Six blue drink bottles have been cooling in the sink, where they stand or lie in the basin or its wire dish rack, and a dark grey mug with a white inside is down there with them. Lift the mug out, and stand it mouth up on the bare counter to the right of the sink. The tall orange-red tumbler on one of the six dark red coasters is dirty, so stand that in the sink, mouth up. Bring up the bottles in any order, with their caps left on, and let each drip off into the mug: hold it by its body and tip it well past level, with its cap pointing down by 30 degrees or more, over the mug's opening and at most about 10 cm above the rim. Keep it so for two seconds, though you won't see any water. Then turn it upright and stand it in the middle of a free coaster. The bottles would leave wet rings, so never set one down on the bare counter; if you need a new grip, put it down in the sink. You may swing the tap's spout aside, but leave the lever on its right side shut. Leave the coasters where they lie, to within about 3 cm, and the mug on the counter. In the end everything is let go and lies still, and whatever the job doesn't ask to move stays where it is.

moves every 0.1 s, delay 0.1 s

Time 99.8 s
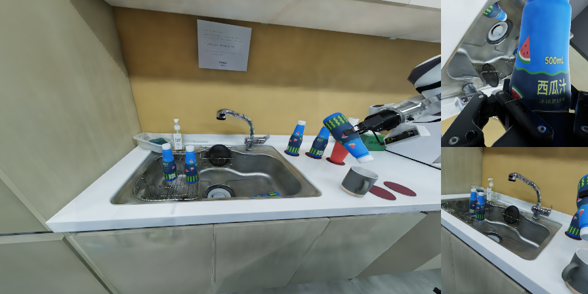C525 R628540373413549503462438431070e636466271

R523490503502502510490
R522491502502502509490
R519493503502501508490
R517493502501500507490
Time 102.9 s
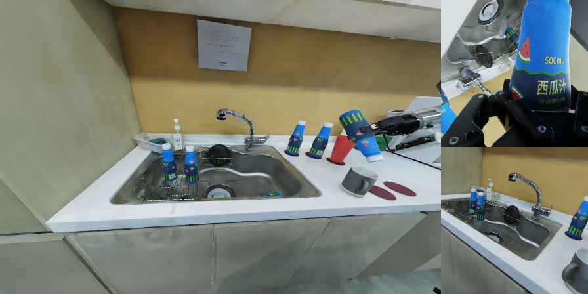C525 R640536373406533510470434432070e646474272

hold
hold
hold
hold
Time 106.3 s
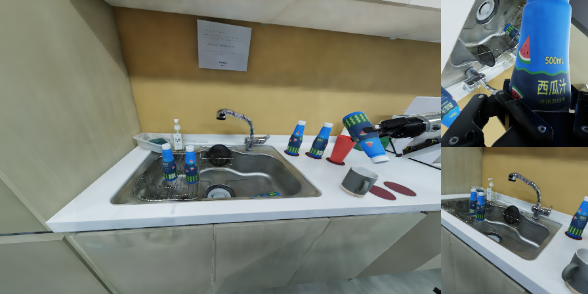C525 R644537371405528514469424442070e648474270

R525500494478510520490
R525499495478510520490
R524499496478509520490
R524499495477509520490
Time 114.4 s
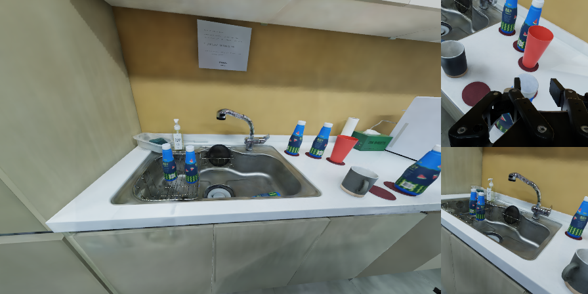C525 R715531355447558562567483573044e647467259

R476487524486490482500
R476493524487491483500
R477497524488491483500
R477499524488491483500
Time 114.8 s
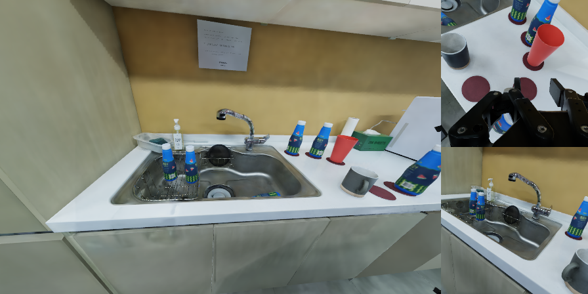C525 R707527365453573549555481581044e641465264

R478501524489491483500
R478502525489491483500
R478504525490491483500
R478505527490491483500
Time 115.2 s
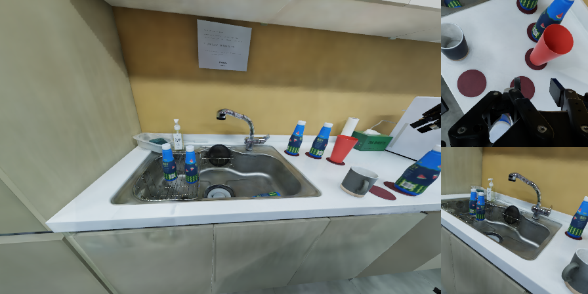C525 R700528374461584538545481587044e637465268

R480507527490491483500
R481509528490492483500
R483511529491492483500
R484512530491492483500
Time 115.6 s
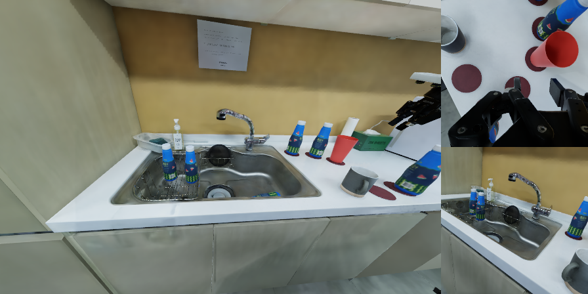C525 R691530384472592527533483593044e632466274

R492509520493494488500
R494508518494494489500
R498507516495495490500
R499507515495495489500
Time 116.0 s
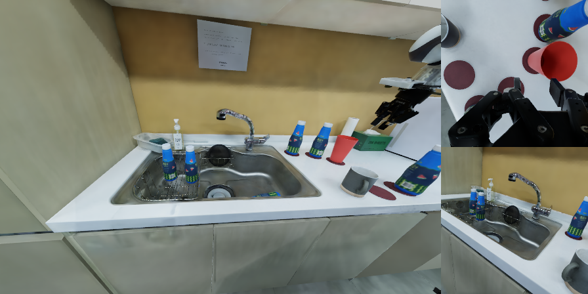C525 R685532392483597520524485596044e629468279

R500505511496497491500
R500505510496497492500
R502504507496498493500
R503503505496498494500
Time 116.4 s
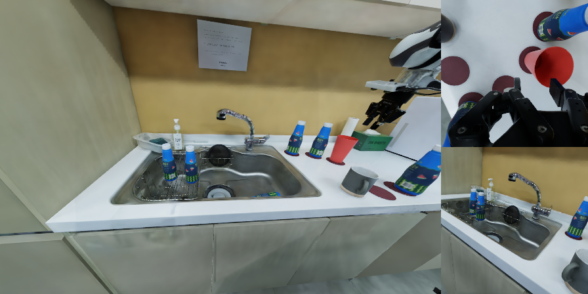C525 R682534398490598516518486597044e627471283

R503503504496498494500
R503503503496498495500
R503503502496498495500
R503503501496498495500
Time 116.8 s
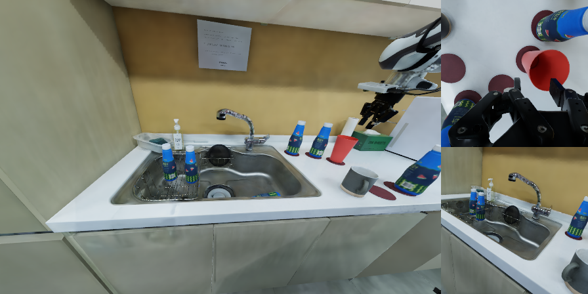C525 R680535401494599514516487598044e626473286

R504503499496499496500
R505502496497500497500
R507501494497500498500
R508500492497500498500
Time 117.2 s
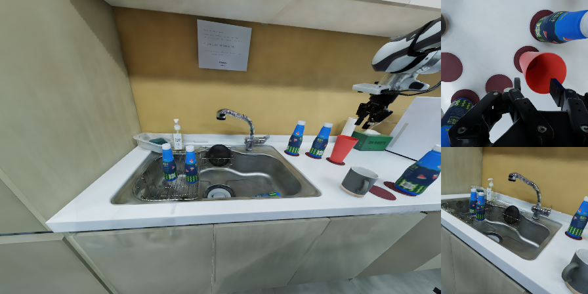C525 R679536403496599513514487598044e626474287

R508499492497500498500
R507500491497500499500
R505500492
R504500495
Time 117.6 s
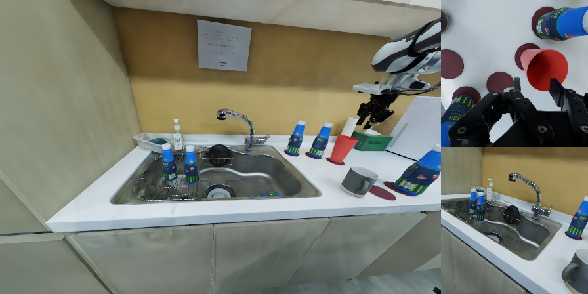C525 R681536402498599511514489598044e626474287

R502500497
hold
hold
hold
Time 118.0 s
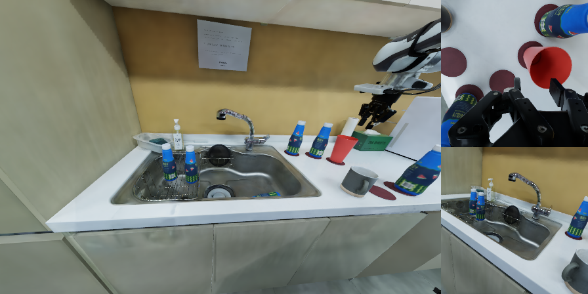C525 R681536401498599510514490598044e626474288

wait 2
R498515503500499499500
R498530505
R498540506499499498500
R499545506
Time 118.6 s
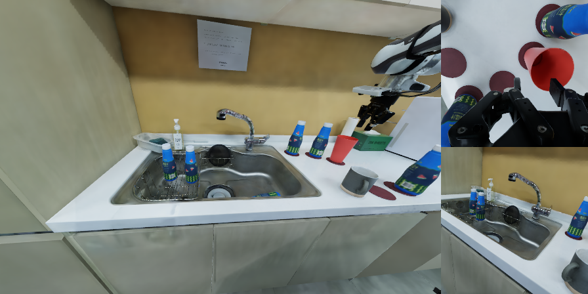C525 R681539401498600510514491599044e627475288

R499542505
R499535504
R498528503
R498522502
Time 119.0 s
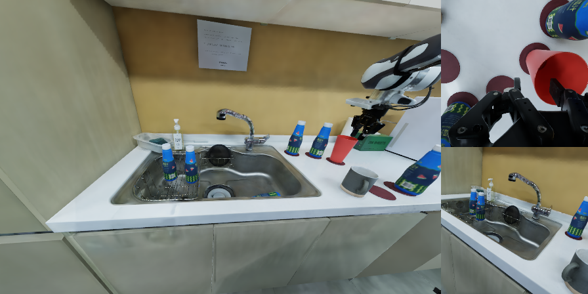C525 R681552403498600508513492599044e627478290

R498515501
R498512501
R499511501
R499511501
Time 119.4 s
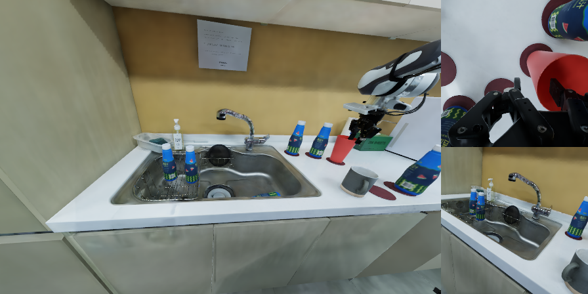C525 R681556403498600508513492599044e627479291

R499512501
R499512502
R498512502
R498509501
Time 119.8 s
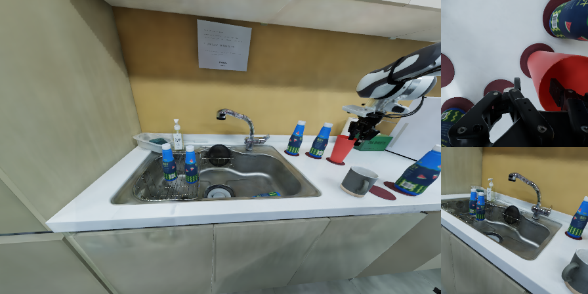C525 R681559403498600508514492599044e627479291

R498506501
R498503500
R498502500
R498502500
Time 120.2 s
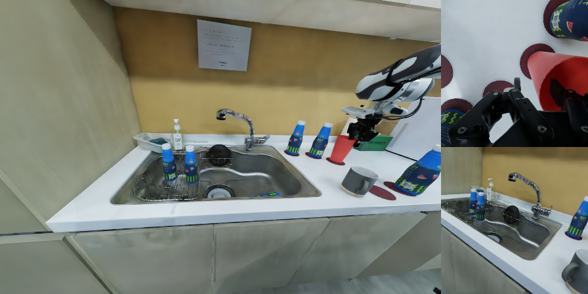C525 R681560404498600508514492599044e628480292

R498502500
R498501499
R498499498
R499497496
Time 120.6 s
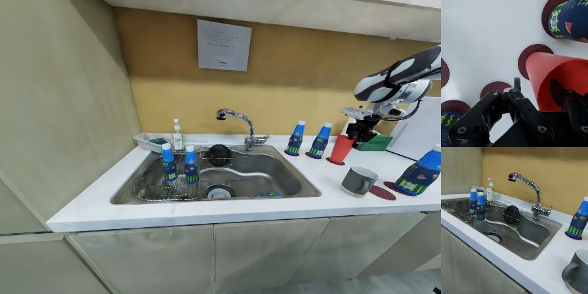C525 R681562405499600509513491599044e627480292

R500496496
R501496496
R501498498
hold
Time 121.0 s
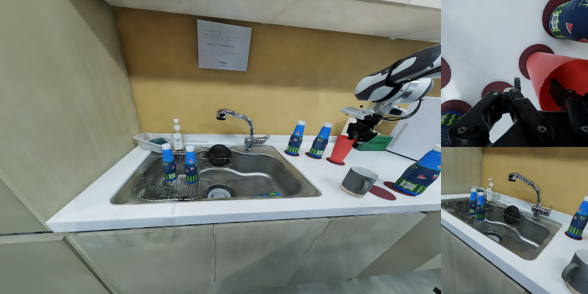C525 R681561404500600510513491599044e627479291

hold
R500502501
hold
hold
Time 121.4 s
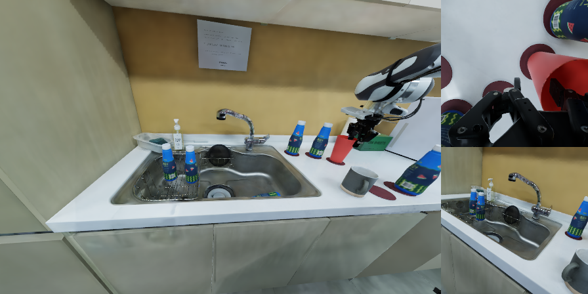C525 R681561403500600509513491599044e626478291

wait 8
R500500502500500500460
R500500502500500500460
R500500502500500500460
R500501502500500500469
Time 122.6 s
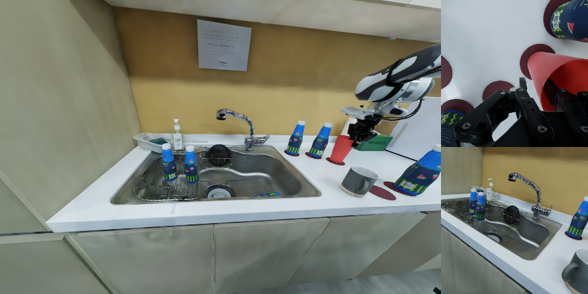C525 R681561403500600509513491599026e626478291

R500500502500500500479
R500500501500500500489
hold
hold
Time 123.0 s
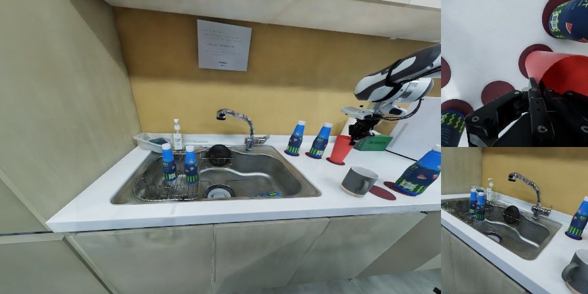C525 R681561404500600510513490599004e626478291

hold
R495482494500499502497
R490463488499497503497
R479458480499494506497
R468457473500492509497
R463464470500491510497
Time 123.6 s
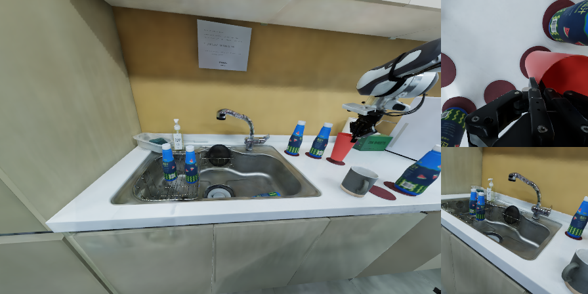C525 R679555403498600509511492599004e626477290

R456475469501490512497
R450484470501488513497
R449489472501488512497
R447491475502488512497
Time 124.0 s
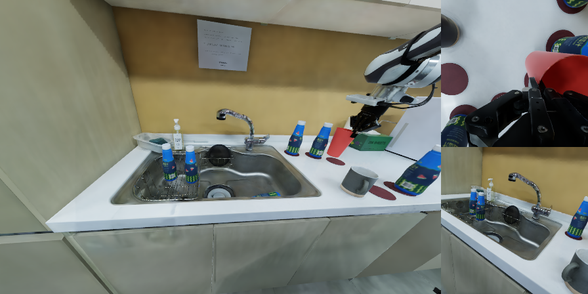C525 R669548398487599509502491600004e624471285

R444492479503487512497
R446492481504488512497
R446493483504488511497
R446495485504488511497
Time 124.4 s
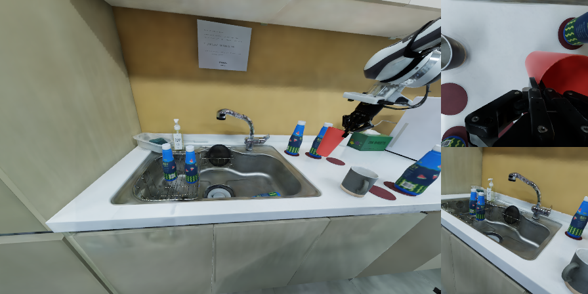C525 R653547396474596509490488599004e621466281

R448496487505488510497
R447498490505488509497
R447499491506488508497
R451500493506489507497
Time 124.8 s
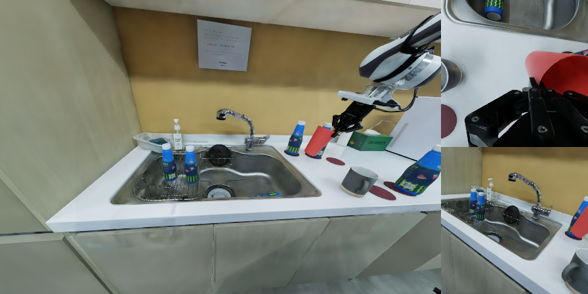C525 R640548395465593509481484597004e620464279

R452503494506489506497
R452506495506489505497
R455507496506489504497
R454510497506489502497
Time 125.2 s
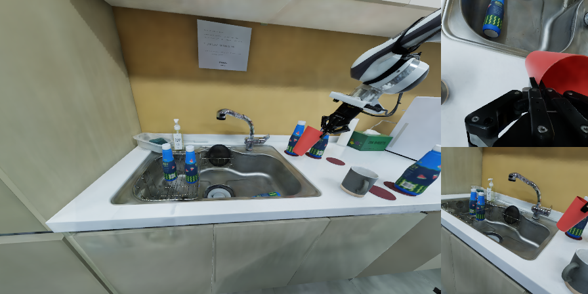C525 R627550396457590508471478593004e618464279

R454513498506489501497
R455514498506489500497
R456518498506489499497
R457521499506489498497
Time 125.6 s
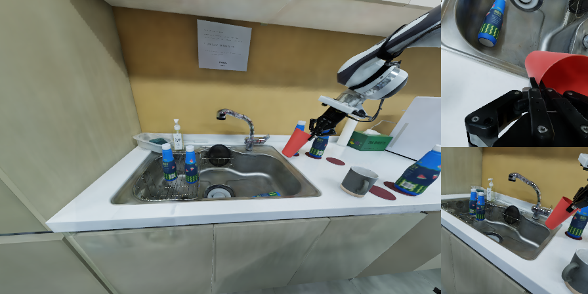C525 R614555397455589507461473588004e616464280

R461522499505490497497
R463527500504490496497
R465530501504490494497
R469531501504491493497
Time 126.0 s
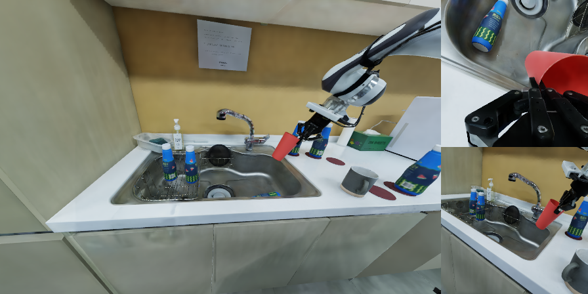C525 R601563399456590506451470582004e612465282

R471534502504491491497
R473536502503491489497
R476533501503491489497
R478536502503492488497
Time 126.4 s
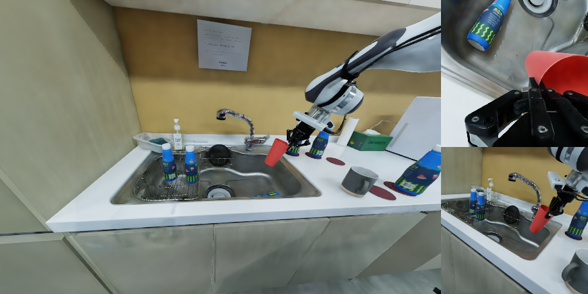C525 R592573400463593505442473576004e609467286

R479538503503493487497
R482537503502495487497
R484539503502496486497
R486541504502497485497
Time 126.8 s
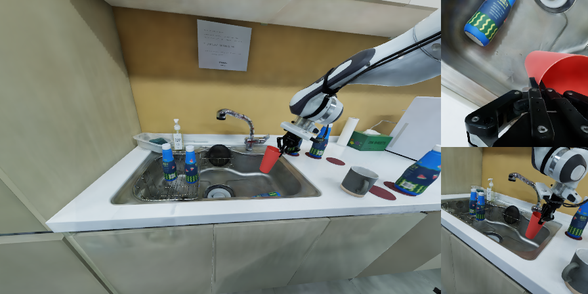C525 R586584401471596504434477571004e606471290

R489538504502498486497
R491537503502499488497
R494533503501499490497
R497529504501500492497
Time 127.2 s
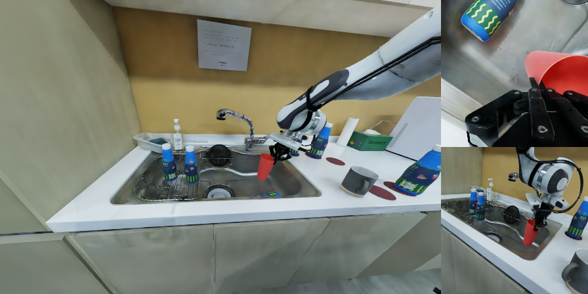C525 R582596402483598504429485568004e601475294

R499524505502500493497
R499518506502501495497
R499514505502501496497
R499510504502501497497
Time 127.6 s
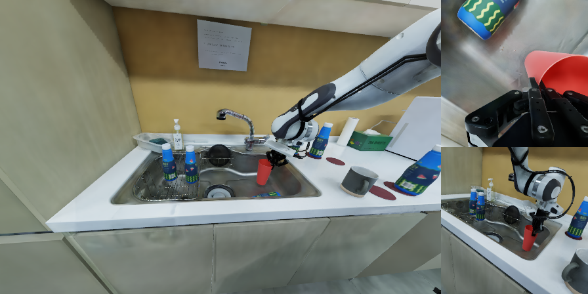C525 R582605402488599504427488567004e598479297

R499507504502501498497
R499506503
R500505503
R499503503
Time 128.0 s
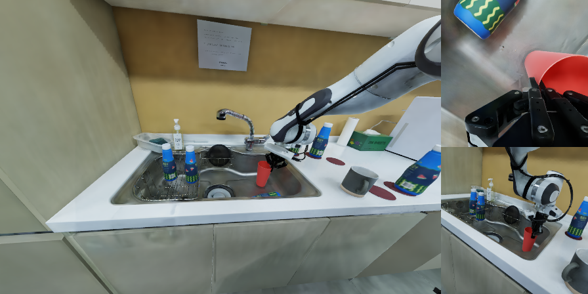C525 R582609403489599505427489567004e598481299

R499503502
R499503502
R499503502
R499503502
R499503501
R499503501
R499503501
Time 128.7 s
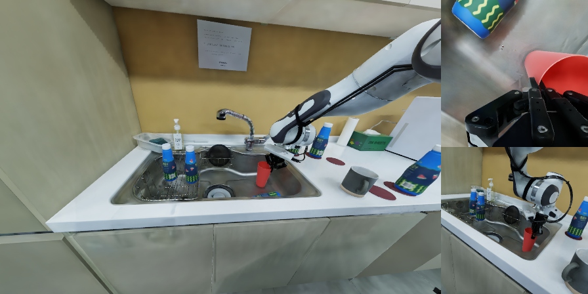C525 R582609403489599505427488567004e598482299

R499503500
R499503499
R499503498
R500503498
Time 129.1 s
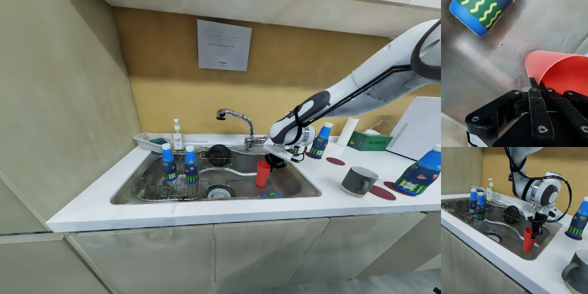C525 R581609404490599506427489568004e598482299

R500503498
R500503498
R500503498499500500540
R500502498499500500540
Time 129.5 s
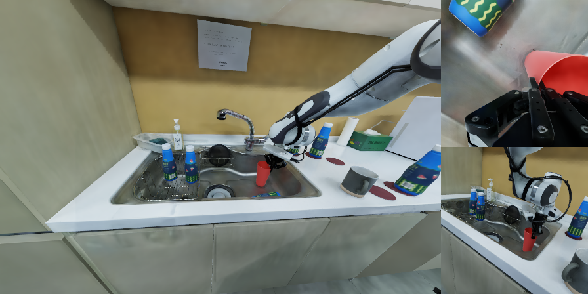C525 R581609404490599506427489568005e598482299

R500502498499500500538
R500497500500500500529
R499473498500501501520
R498452494499503502510
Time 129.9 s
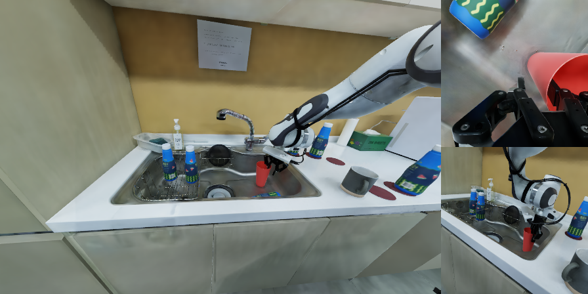C525 R582612403490599505427489568039e598482299

R486440482495507507540
R475435469490512511540
R463446466489513514539
R457460468489512515529
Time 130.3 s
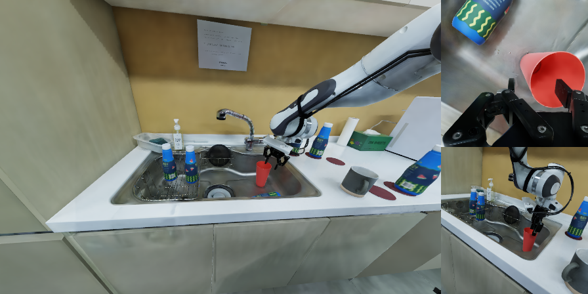C525 R578599402486599503433488574063e597477296

R453473474490511515520
R451481479491511515510
R454484484492510514500
R453484487492509514500
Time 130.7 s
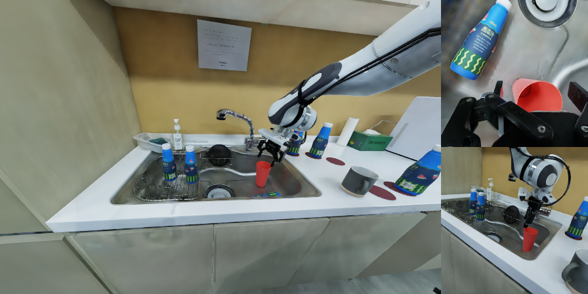C525 R564592397474596498444486582087e597474293

R452483489492509515500
R453483492493509515500
R451484494493510515500
R450486494493510515500
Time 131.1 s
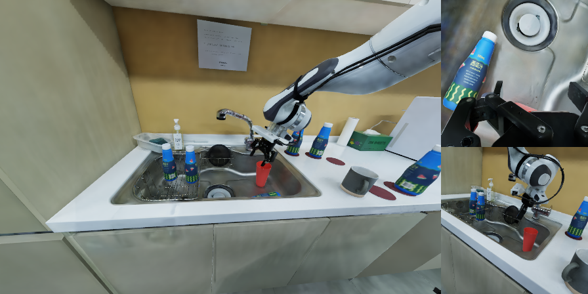C525 R551589395463593496454485587087e596474293

R452488495493509515500
R451489496493509515500
R450490498493510515500
R452490499494510515500
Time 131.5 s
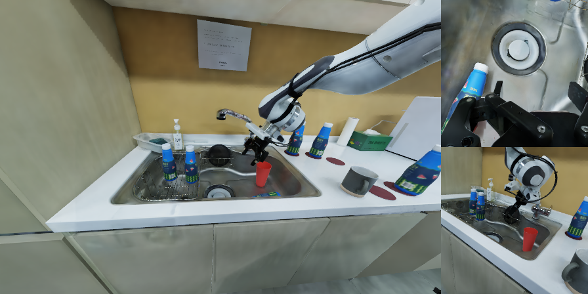C525 R538587393451587495464485592087e595474293

R451491500494511515500
R449491500494511515500
R451491501494511515500
R449491501494511515500
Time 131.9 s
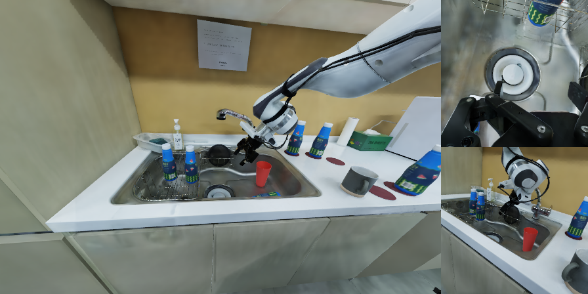C525 R522586391439579495476488596087e593477295

R448491501494512515500
R451491502495511514500
R450491502494511514500
R449492502494511514500
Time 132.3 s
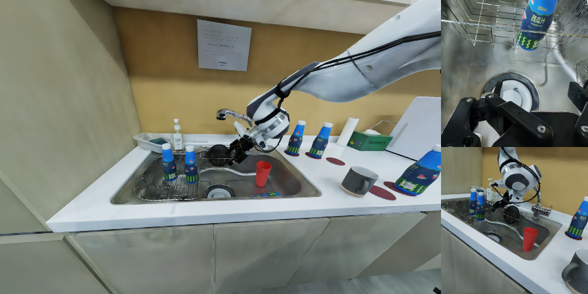C525 R510586390431572497486490599087e592479296

R451492503494511513500
R453492503495510512500
R458492504496509511500
R464492504496508510500
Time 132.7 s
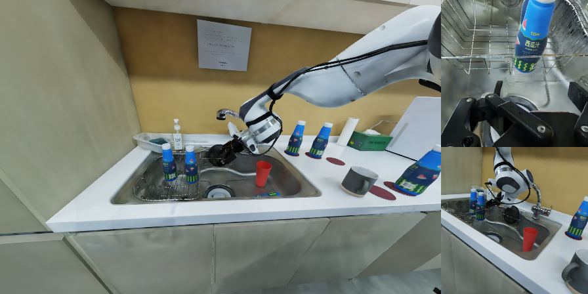C525 R497585390424565501496495600087e590482298

R470492505497507509500
R475492505497506508500
R479492505498505507500
R484492505498504506500
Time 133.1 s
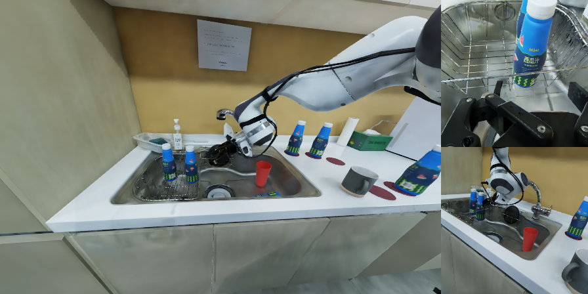C525 R489585389420560503502498600087e588484300

R485492504499504505500
R485492504499504505500
R484492504499504505500
R484492503499503505500
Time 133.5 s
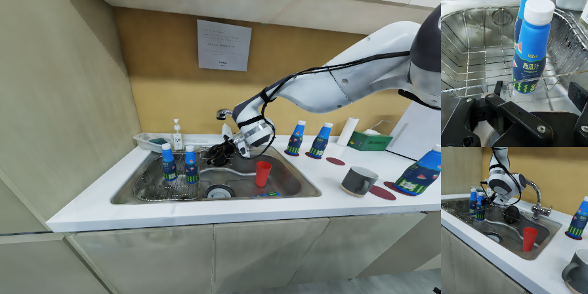C525 R486585390418558505505500600087e588485300

R485493503499503505500
R488493504499503504500
R491493504500502504500
R493492504500502503500
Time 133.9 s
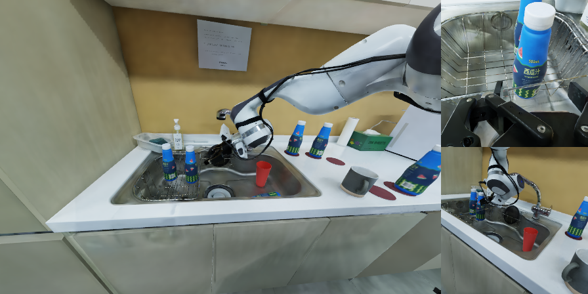C525 R484585389418556505507501600087e587486301

R494492504500502503500
R494492504500501503500
R494492503500501503500
R495493502
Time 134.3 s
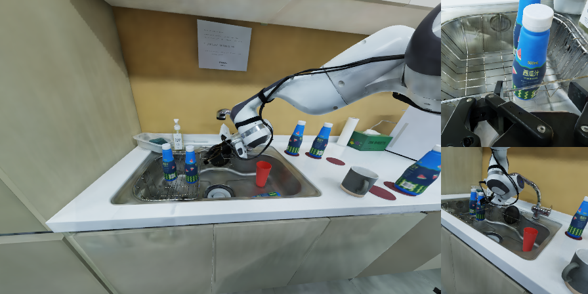C525 R483584390417556506507501600087e587486301

R497496501
R498498500
hold
hold
